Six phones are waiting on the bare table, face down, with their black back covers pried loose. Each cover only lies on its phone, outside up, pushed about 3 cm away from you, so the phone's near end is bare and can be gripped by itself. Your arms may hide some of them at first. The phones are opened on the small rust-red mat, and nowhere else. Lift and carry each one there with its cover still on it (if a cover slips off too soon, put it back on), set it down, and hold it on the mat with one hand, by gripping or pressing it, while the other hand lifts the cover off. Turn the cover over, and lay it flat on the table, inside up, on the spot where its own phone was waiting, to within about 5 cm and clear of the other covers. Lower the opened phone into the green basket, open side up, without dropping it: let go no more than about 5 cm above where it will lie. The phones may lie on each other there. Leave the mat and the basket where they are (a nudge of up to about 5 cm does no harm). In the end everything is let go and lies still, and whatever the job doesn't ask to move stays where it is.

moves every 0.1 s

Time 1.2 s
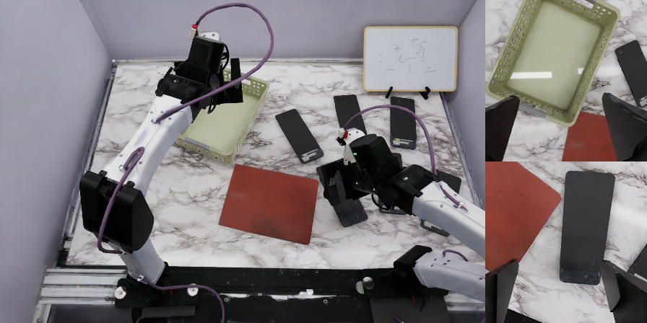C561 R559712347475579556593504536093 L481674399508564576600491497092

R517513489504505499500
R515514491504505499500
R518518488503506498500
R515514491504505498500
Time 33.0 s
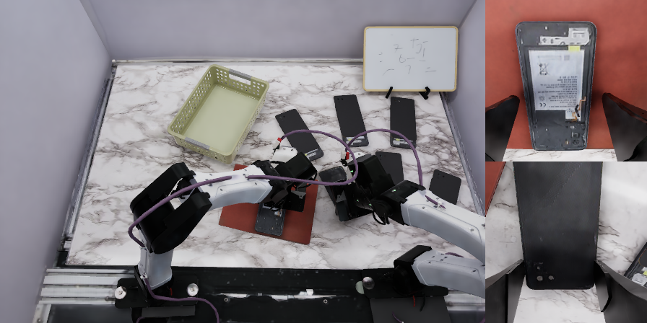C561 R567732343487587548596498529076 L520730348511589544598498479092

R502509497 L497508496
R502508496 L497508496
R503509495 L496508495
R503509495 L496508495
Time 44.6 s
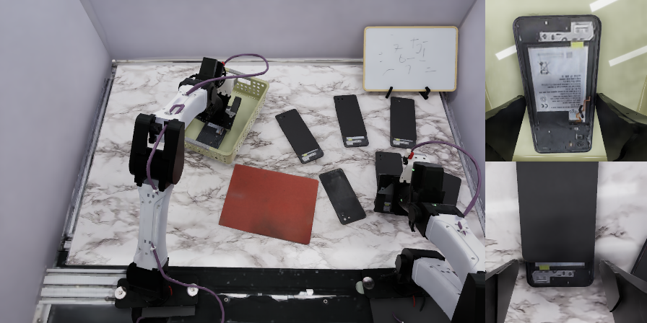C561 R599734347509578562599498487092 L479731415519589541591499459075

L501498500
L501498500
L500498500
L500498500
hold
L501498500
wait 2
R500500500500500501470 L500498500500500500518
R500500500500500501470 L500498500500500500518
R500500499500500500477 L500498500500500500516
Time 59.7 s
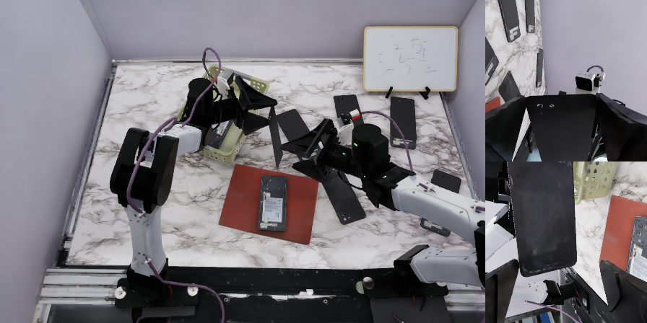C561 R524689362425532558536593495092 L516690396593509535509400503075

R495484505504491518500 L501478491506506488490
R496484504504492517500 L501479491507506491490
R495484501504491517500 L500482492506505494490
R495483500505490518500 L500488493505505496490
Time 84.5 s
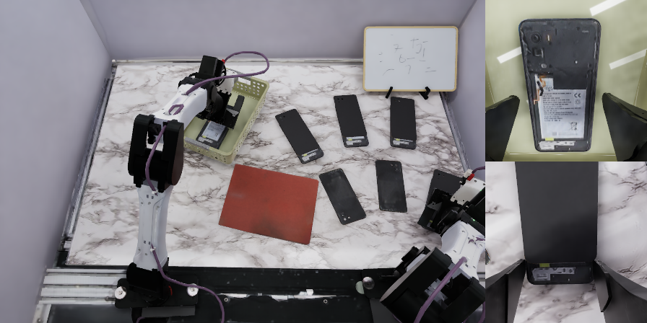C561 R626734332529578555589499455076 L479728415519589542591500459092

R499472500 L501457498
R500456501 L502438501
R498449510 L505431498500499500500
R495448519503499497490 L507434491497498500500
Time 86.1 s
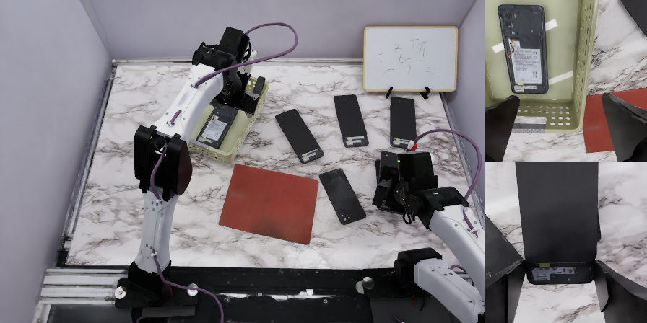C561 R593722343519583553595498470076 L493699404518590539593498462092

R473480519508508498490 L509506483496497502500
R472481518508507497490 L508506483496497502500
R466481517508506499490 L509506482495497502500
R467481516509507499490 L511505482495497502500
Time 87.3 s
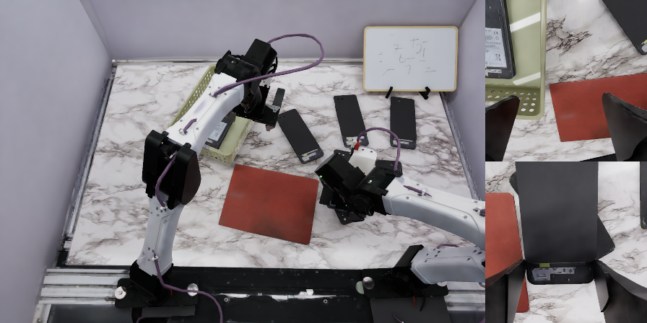C561 R560721344517583553596499472076 L505699392515592535594497466092

R464484504508504497490 L510506482495497503500
R471485505508503498490 L506506486496497503500
R473484504508504498490 L506507485496497503500
R473484502509505498490 L507507485496496502500
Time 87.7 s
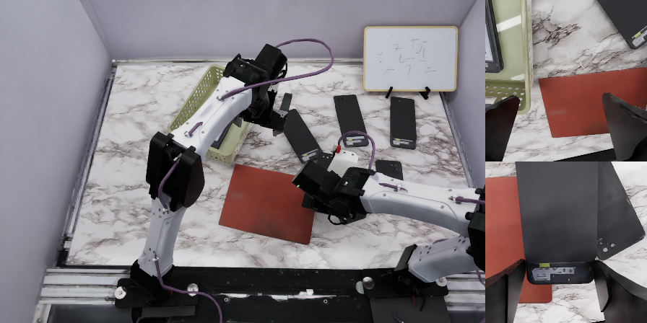C561 R549721342516583553596499473076 L510699388515593534594497467092

R464484499508503497490 L509508483496496503500
R471486501508502498490 L505509486496497503500
R473486500508503498490 L505513485496497503500
R474487498508503497490 L505517484496496503500
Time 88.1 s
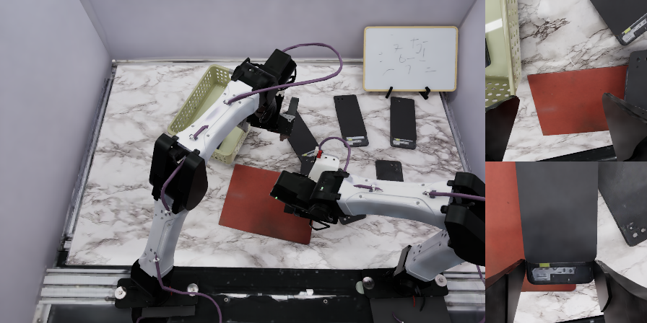C561 R537721339515583554597499474076 L513700384514594532595497469092

R465487495508502497490 L508521482495496503500
R471487498508501498490 L507517489497497503500
R474491498508502498490 L511520490498497502500
R474494499508502497490 L513525490498497502500
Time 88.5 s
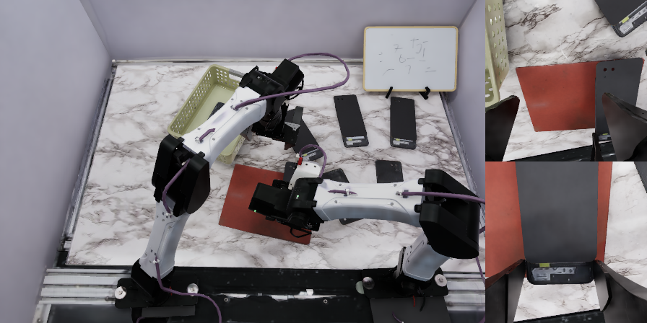C561 R526722335514583554597500475076 L516704379512595529595497470092

R469496498509501497490 L513531487498497502500
R469501498508499497490 L513533487498496502500
R476502501509500498490 L514532489498496502500
R482501505509500498490 L513528492499496501500
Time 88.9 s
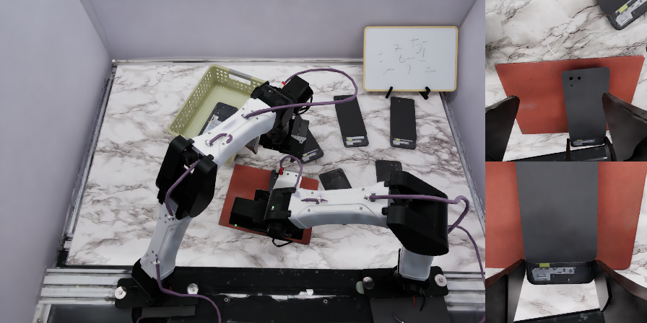C561 R517727331514583553597498477076 L521711374511596527596497472092

R487497508509501499490 L509523497499496501500
R489495509509500499490 L505526497498497502500
R491493511509500500490 L503526498498497503500
R492492511509500500490 L502527498498497503500
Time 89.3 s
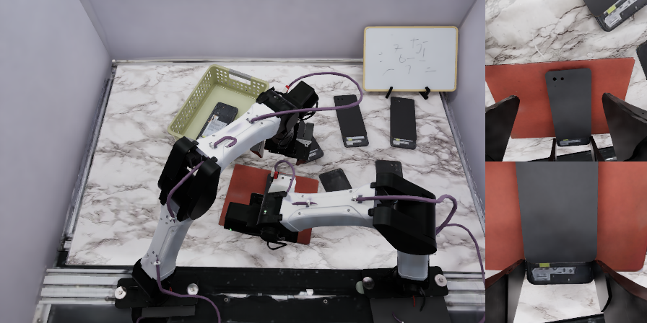C561 R514730330514583553597498477076 L523713373512595528596496474092

R493493511509500499490 L502528496497498504500
R493494510509500499490 L501528496497498504500
R493495510509500499490 L501529497497499504500
R494496509508500499490 L499532497497499505500
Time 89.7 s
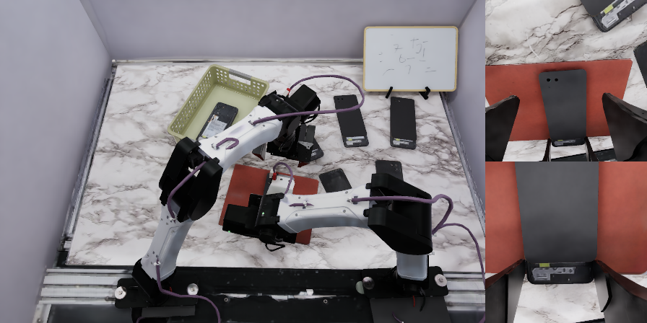C561 R514732331515582555597498476076 L525714372512595528597495474092

R495495509508500500490 L498531498497499505500
R495494509507500500490 L498528499497499505500
R496492509507499500490 L497526499497499505500
R498492508507499499490 L496525500496499505500
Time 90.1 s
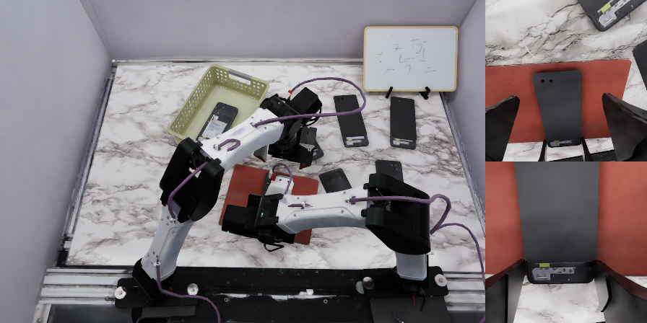C561 R513732331514582555597499476076 L526715371513595529596495474092

R499492508507499498490 L495526499496499505500
R499492508507500498490 L495526499496499505500
R500492507506499498490 L495523499497499505500
R500492507506500498490 L496515499498499503500
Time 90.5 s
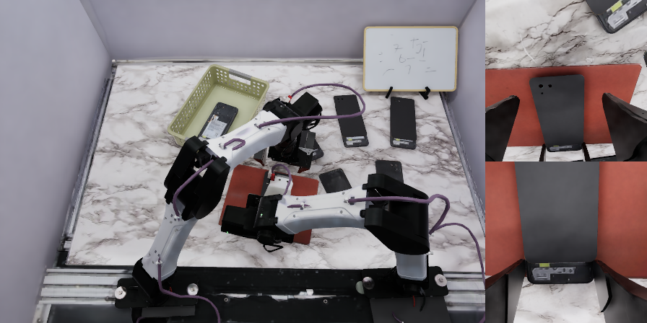C561 R512732332514581557597500476076 L525721371509596526597498475092

R500492506505500499490 L498505500
R500494504503500499490 L500498501
R502497502 L500497502
R503499500 L500497501
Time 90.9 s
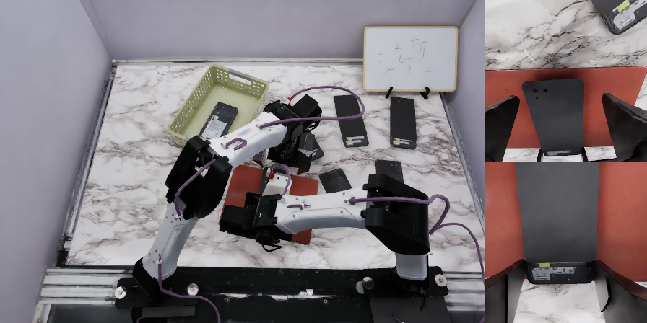C561 R512730333514578560597501477076 L525723371508596525597499475092

R502500499 L500497501
L499497501
L499497501
L500497500
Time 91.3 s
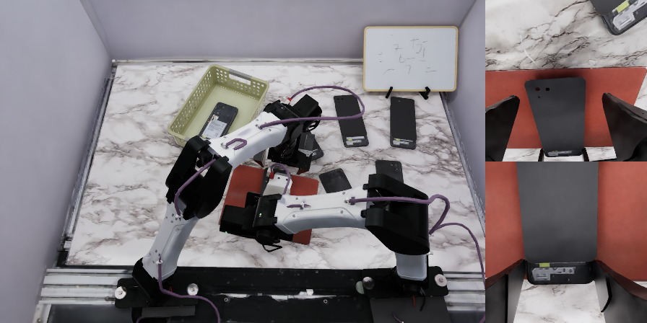C561 R512730333515578560597500477076 L525723371508596525597499475092

L500497500
L499497500
L499497500
L500497500
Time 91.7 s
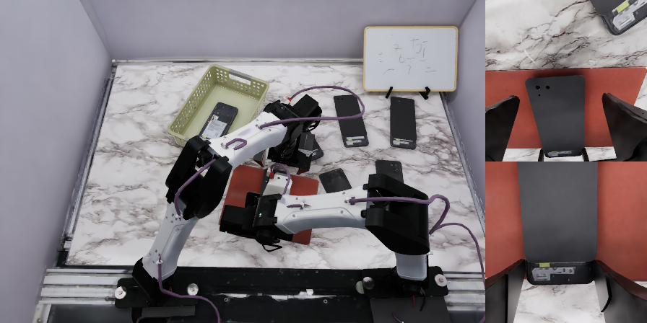C561 R512730333515578560597500477076 L525723371508596525597499475092

L500497500
L500497500
L500497500
L499497500
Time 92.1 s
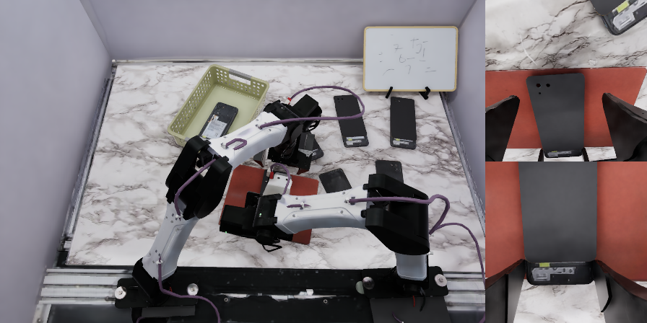C561 R512730333515578560597500477076 L525723371508596525597499475092

L500498500
L500497500
L500497500
R500503500501500500490 L498498501
R500505500502500500490 L497498501500499500500
R500508500504500499490 L495503501500498500500
R501511500505500498490 L493508501500497500500
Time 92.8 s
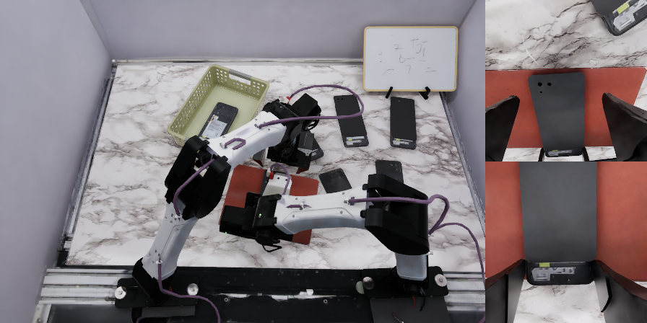C561 R512730333515578561597499477076 L524722371508596526597499476092

R501511500505500498490 L494516500500497500500
R501509500503501500490 L498518502
R501508501 L501517504
R501507501 L503513505502498499500
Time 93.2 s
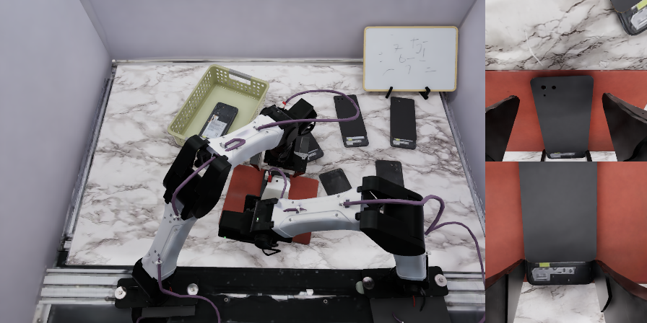C561 R512731333516576563597498477076 L522726370507597525597499478092

R501507500 L503513505
R501507500 L502514504
R501507501 L502516503
R502507500 L501518502
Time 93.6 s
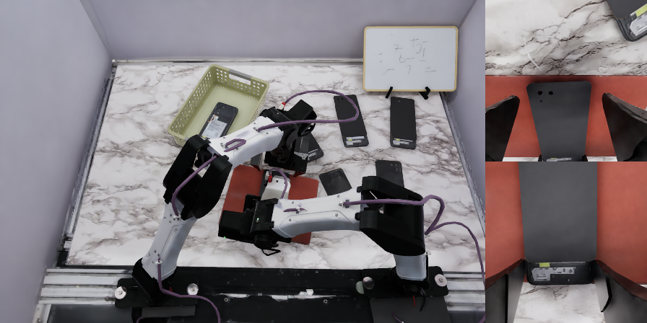C561 R512732333515576563597500477076 L523728371508596526598498479092

R503506500 L501518502
R503505500 L500518502
R504503500 L500517501
R504502500 L500516500
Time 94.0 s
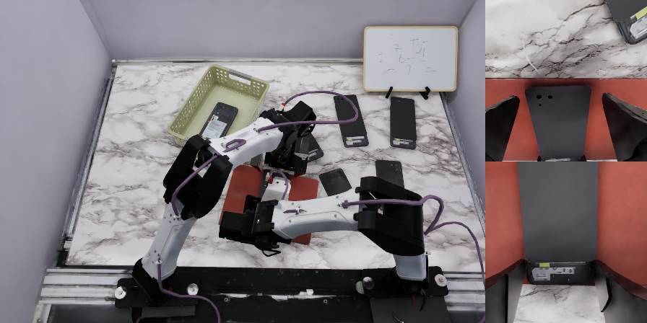C561 R511733333515576564597501477076 L523728371508596527598498479092

R504501500 L500515501
R504501500 L499515500
R504501500 L499515500
R504501500 L499515499
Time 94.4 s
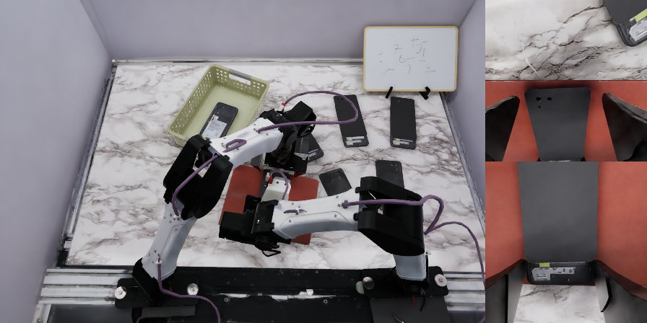C561 R511733333515576564597501477076 L523729372508596527598498479092

R504501500 L499513499
R503501500 L499510499
R503501500 L499504499
R502501500
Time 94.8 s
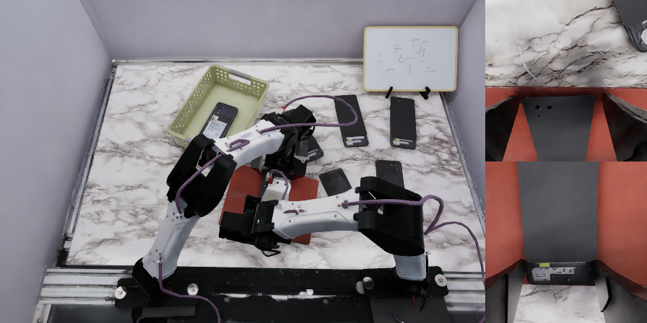C561 R511733333515576564597501477076 L523733371506596526598499479092

L500498500
L500498500
hold
L500498500
L500498500
L500498500
L500498500
L501498500
L501498500
L500498500500500500470
R500500500 L500498500500500500469
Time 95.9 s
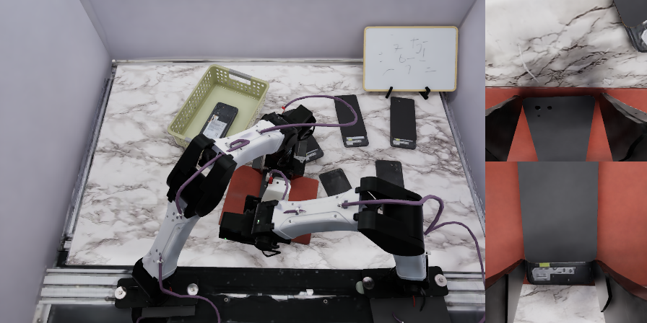C561 R511733333515576564597501477076 L523733371506596526598499479080

L501498500500500499477
L501498500500500499487
L501493503500500499487
L502488505500500499487
L503476512
L504463518
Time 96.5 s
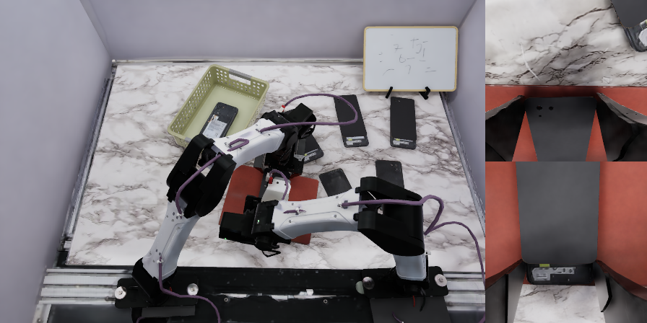C561 R511733333515576564597501477076 L523730373507596527598499480075

L504462519
L500472513
R500500500500500499518 L493488500495502500490
R500500500500500499518 L491496494493502497490
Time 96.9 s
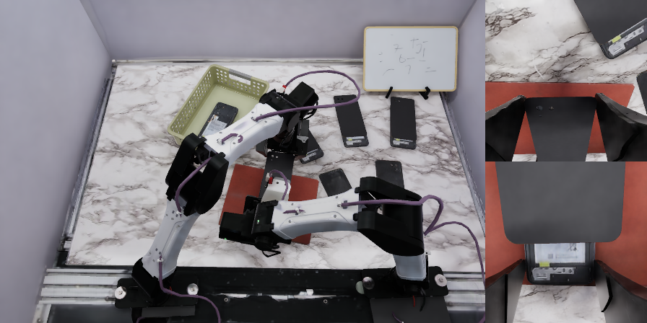C561 R512733333515575564597500477083 L525719378510595530598496482075

R499497500500500499516 L490492494494502488490
R498491500 L489485495495501480490
R496480500500499506500 L490471497497501473490
R496469500500498510500 L497457504502501467490
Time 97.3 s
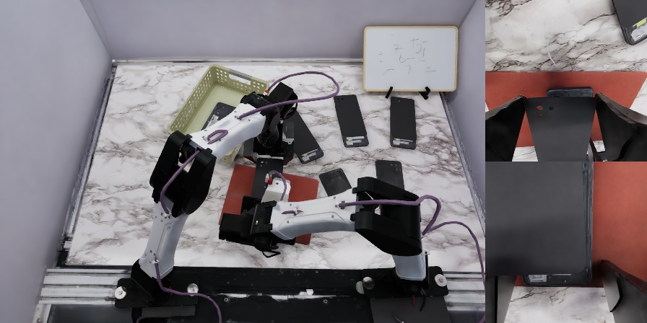C561 R513734333517575564597498477092 L517719376519596522598483487075

R497456500500496518500 L505453507504501464490
R496444501501494527500 L508457504503502464490
R497438503501493533500 L512461505502503465490
R495438505500493537500 L513463507501503465490
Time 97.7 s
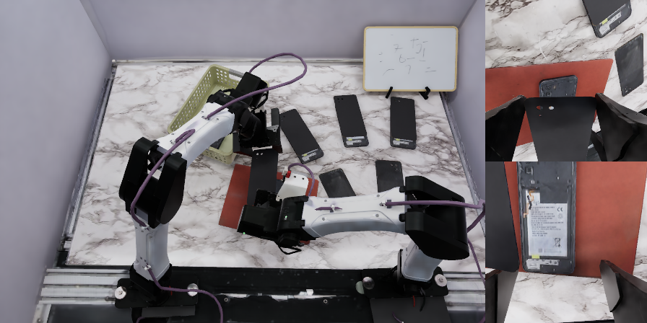C561 R518721333504576565597513480092 L514709377545586525589457490075

R494442508500492538500 L515461512501502465490
R494444509499490537500 L515459515502502464490
R491444513500489537500 L515456519502501464490
R486443516501488538500 L515454521502502464490
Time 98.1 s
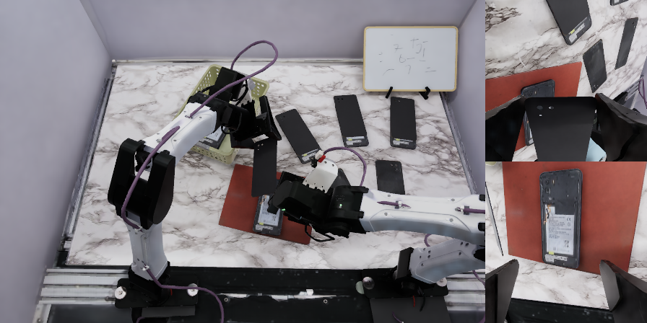C561 R524708337482574565590539482092 L514702383565571526575434494075

R482445520502487538500 L514453522502502464490
R480447522503486538500 L513454521503502463490
R479449524504485539500 L511460517502503464490
R478449525505484539500 L510465515502503465490
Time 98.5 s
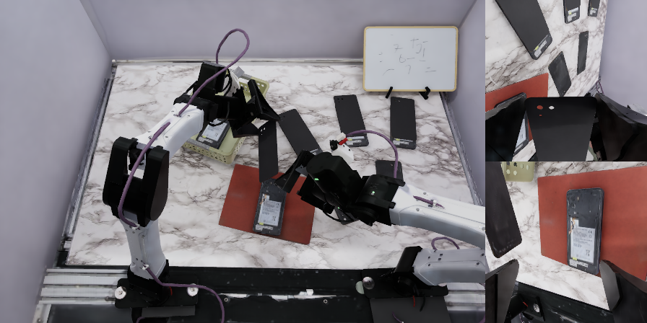C561 R526701346462568563578560482092 L514694390582550529553415497075

R478451522507484538500 L509467512502503467490
R477450520509483537500 L509471510503504470490
R477451517510484535500 L507478506502504473490
R479450516511484534500 L506482505502504475490
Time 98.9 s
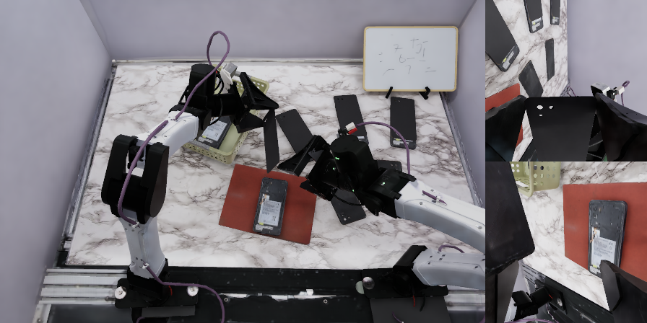C561 R526698354445558560562577483092 L515688393591528532530404499075

R480453516512485532500 L504485502503504477490
R482457515512486530500 L503486501503504478490
R484460515512487531500 L503487500504503479490
R485458515512488531500 L502487499504503481490
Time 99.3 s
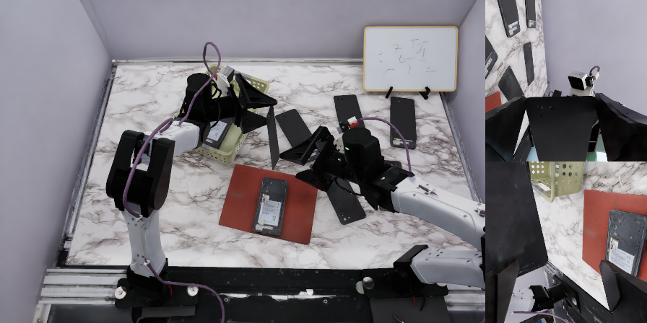C561 R525697360433546558547587485092 L515687394594511533512401501075

R487457512513489529500 L501488498505503484490
R487454509514489528500 L500489497505503489490
R488453506515489527500 L500490496505504493490
R490455505515489526500 L500493496505504495490
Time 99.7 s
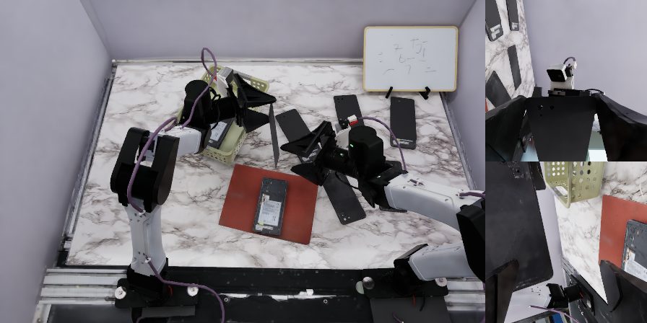C561 R524696365425534557532594486092 L516684395594501533502400500075

R491457501514490521500 L499498496504503497490
R492457500514490522500 L499500497503503498490
R493456500515490524500 L499503498502502499490
R495460500514490525500 L500503498
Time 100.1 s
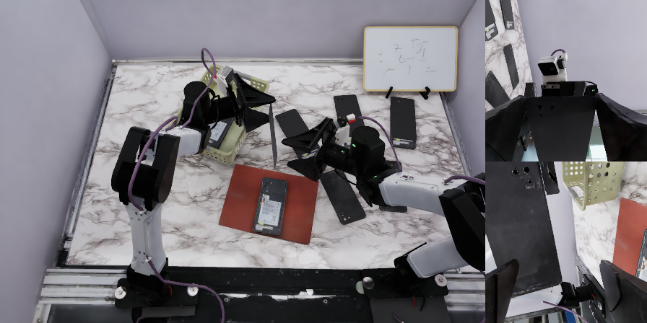C561 R523695367420523556520597487092 L515684394595498531499400497075

R496463498514490524500 L500502499
R496458494515491519500
R496454492517491516500
R497455490516492512500
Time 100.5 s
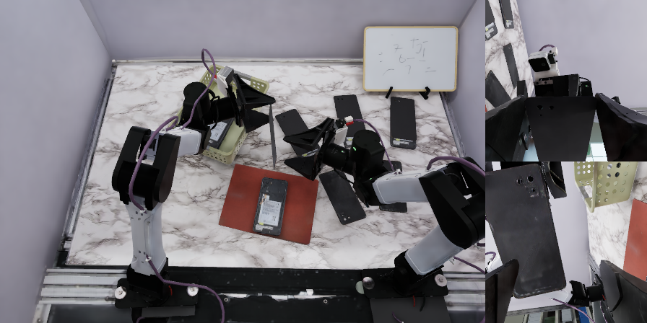C561 R523694369417514555509599488092 L515684394595498530499400496075

R498461490515493510500
R498466490513494508500
R498468491513494507500
R498470491512494506500
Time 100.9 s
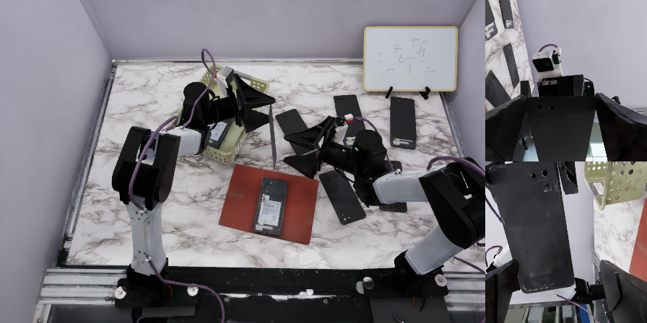C561 R523691368416509553506599491092 L515684394595498530499400496075

R499474493511496505500
R500477495509497505500
R500484498507499503500
R500492500504500502500
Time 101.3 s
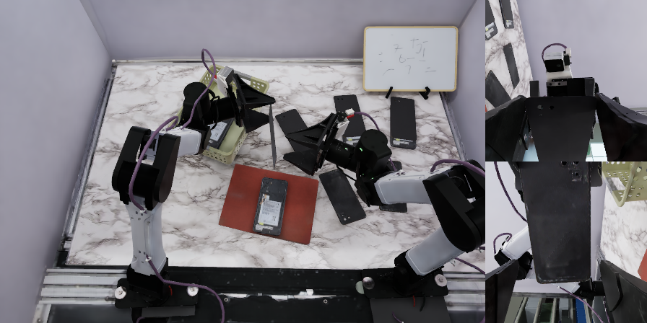C561 R522684366413501550501600500092 L515684394595498530499400496075

hold
hold
R500503502
R500504502
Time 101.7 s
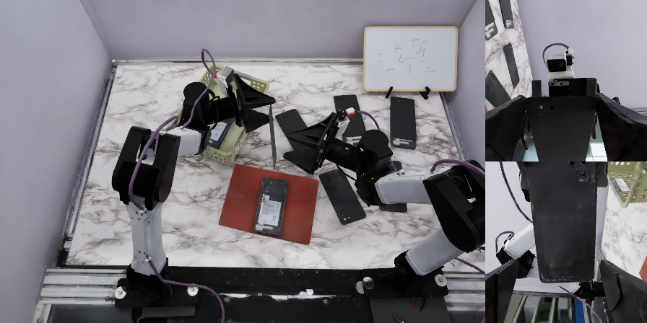C561 R523683366413500550501600502092 L515684394595498530499400497075

R500504502
R500504501
R500504501
R500503501
R500503501
R500503501
R494505498500501500500
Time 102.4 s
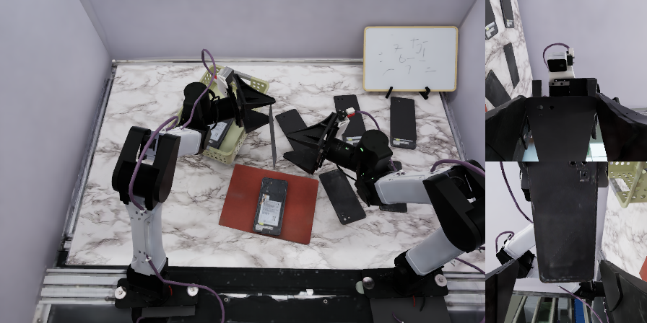C561 R523683366413500550501600502092 L515684394595498530499400497075

R489506495501501501500
R490506495
R487503493
R488499494
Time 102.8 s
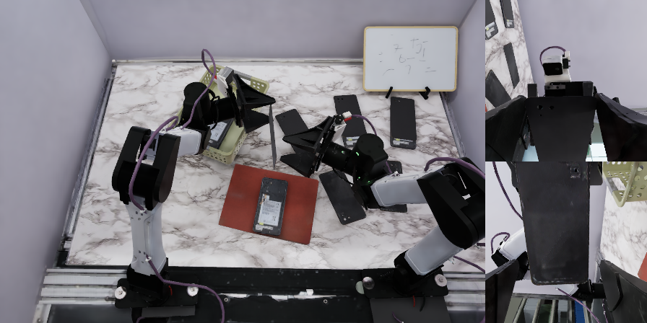C561 R520686365414500551501600501092 L515684394595498530499400497075

R487497494
R488498494
R489498495
R491499496
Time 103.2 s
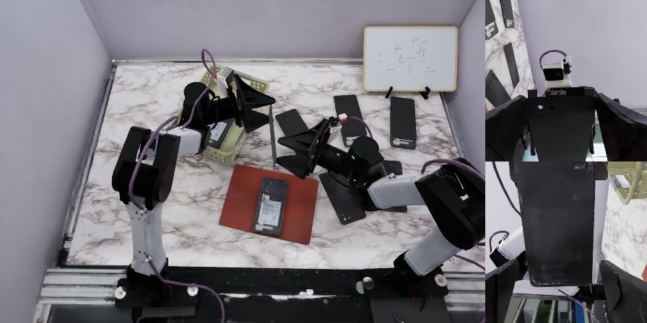C561 R517685363414499551500600502092 L515684394595498530499400497075

R491499496
R490499495
R492499496
R494499497
